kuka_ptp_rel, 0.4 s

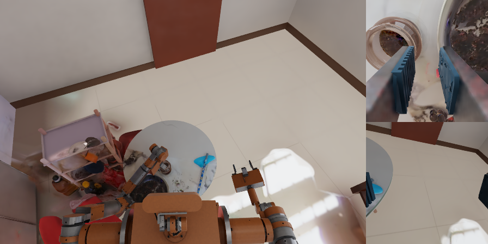R joints 70 -69 -85 -119 14 29 -9, 391 -382 258, 94 2 -35, 13 -95 29, 88. L joints -110 -103 133 -93 -5 117 78, 426 126 171, -1 0 -100, -82 57 0, 20. Camera -81 -42 1470, 55 1 -83, -3 -100 -2

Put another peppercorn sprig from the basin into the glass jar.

L: PTP_REL {A1 4.09, A2 3.26, A3 1.75, A4 -3.94, A5 1.63, A6 -2.55, A7 0.56}
L: GRIP(18.5)
